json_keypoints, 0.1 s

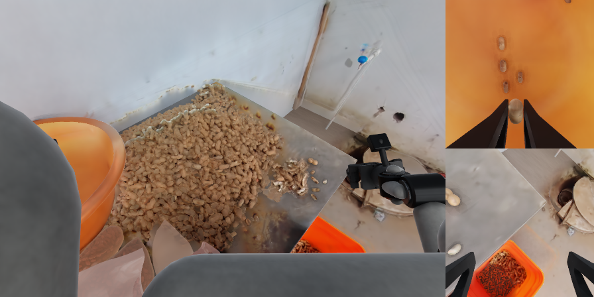R 472 -367 88, 72 -12 -69, 1 -98 18, 89. L 347 517 181, 1 2 -100, -80 -60 -2, 14. Base. Camera 64 58 616, 69 0 -72, 0 -100 -1
{"right": {"points": [385.6, -352.6, 170.7, 471.3, -312.9, 78.6, 472.3, -420.4, 98.1]}, "left": {"points": [345.6, 515.1, 301.5, 333.5, 506.8, 181.2, 360.5, 527.4, 181.8]}, "base": [0.0, 0.0, 0.000]}

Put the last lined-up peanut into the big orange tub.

{"right": {"points": [385.6, -352.5, 170.4, 471.3, -312.9, 78.3, 472.3, -420.4, 97.8]}, "left": {"points": [342.9, 524.2, 244.7, 330.4, 517.1, 124.5, 355.3, 536.6, 124.9]}, "base": [-0.1, 0.0, 0.000]}
